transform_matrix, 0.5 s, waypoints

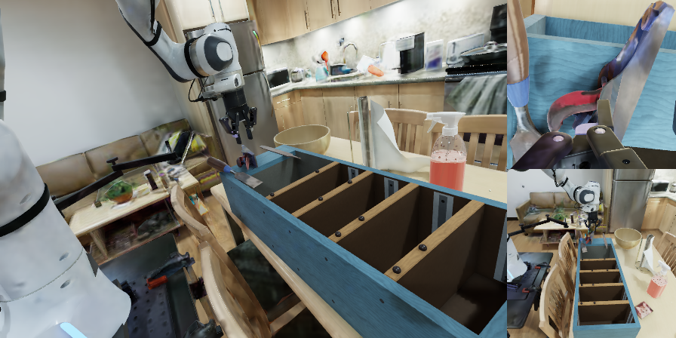R 537 292 257, -1 1 -100, 100 5 -1, 43. Camera 164 -440 483, 42 82 -39, 81 -53 -24
matrix: -0.046 0.999 -0.008 0.537 0.999 0.046 0.006 0.292 0.006 -0.008 -1.000 0.257; gripper: 0.043

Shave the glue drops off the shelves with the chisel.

matrix: -0.145 0.989 -0.005 0.444 0.989 0.145 0.007 0.288 0.008 -0.004 -1.000 0.241
